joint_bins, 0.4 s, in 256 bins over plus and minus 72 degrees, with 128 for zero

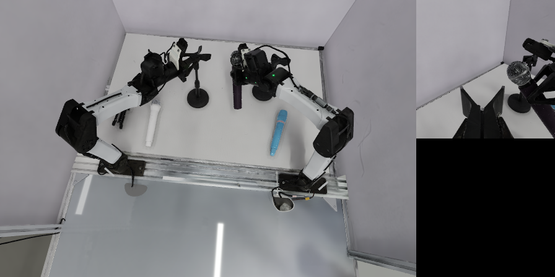R joints 42 104 93 -31 6 20, 393 -65 226, 61 42 -68, -41 89 18, 42. L joints -33 86 58 23 13 0, 386 107 302, 69 -72 -9, -72 -70 1, 26. Camera -195 9 986, 35 2 -94, 9 -100 1

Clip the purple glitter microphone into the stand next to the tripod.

126 138 133 170 119 115 0 128 128 128 128 128 128 0
